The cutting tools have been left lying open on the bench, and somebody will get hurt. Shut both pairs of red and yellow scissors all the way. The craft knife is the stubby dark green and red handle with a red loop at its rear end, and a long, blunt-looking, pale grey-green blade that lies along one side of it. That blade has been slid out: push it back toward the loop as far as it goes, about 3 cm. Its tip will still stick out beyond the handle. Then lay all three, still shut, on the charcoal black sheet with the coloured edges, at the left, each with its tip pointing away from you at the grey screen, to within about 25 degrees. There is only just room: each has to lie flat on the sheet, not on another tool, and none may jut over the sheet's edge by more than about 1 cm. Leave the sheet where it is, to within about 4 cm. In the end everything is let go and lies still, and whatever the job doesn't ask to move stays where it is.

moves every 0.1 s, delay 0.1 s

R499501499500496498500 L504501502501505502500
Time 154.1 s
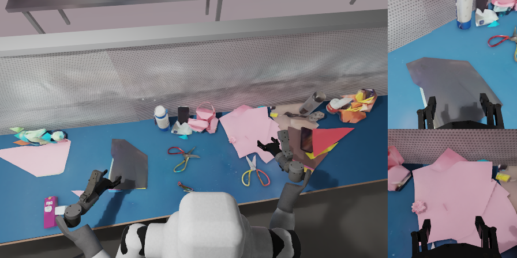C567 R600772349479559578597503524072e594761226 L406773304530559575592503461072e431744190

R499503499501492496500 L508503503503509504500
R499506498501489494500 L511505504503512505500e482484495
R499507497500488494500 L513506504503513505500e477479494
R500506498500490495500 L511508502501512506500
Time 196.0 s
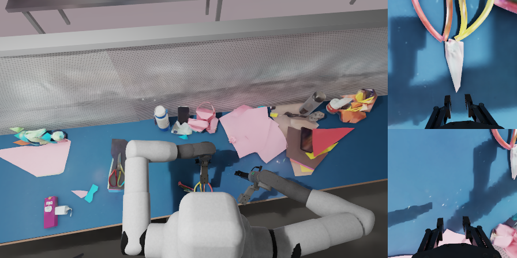C567 R567801308474593527411466532032e641700249 L518811324500600500400500497024e453700307

L499508488500497500513
L499509487500497500509
L499506492
L499509495
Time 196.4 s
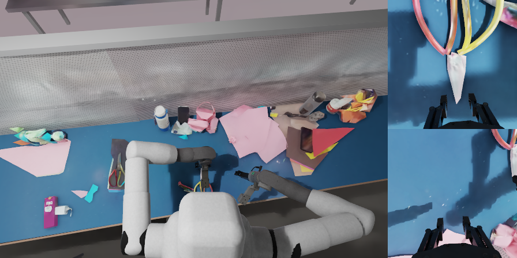C567 R567801308474593527411466532032e641700249 L518814320500600500400500493036e452702307

L500512497
L499511497e500513498
L500507499e498511498
L500506500
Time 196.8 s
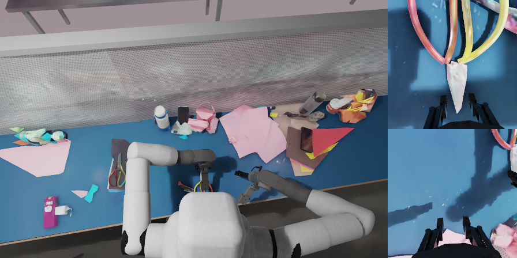C567 R567801308474593527411466532032e641700249 L518818318500600500400500494037e453705307

L499504501500499500493
L500503501500499500493
L500502502500499500484
L500502502500500500488
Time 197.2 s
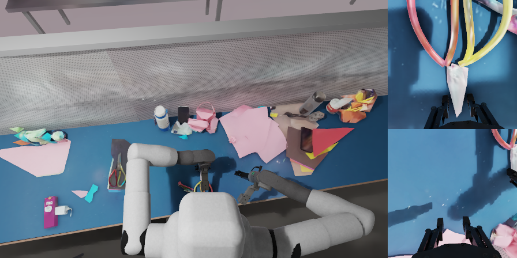C567 R567801308474593527411466532032e641700249 L518819318500600500400500493029e452707307

L500501501500500500473
L500501500500500500479
L500501500500500500481
L500500500500500500481
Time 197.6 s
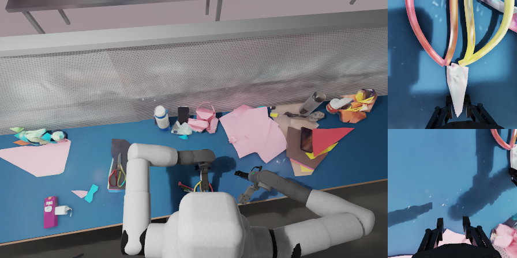C567 R567801308474593527411466532032e641700249 L518820319500600500400500493020e452707307

L499500500500500500481
L499496500
L500492500
L500487502
L501484504
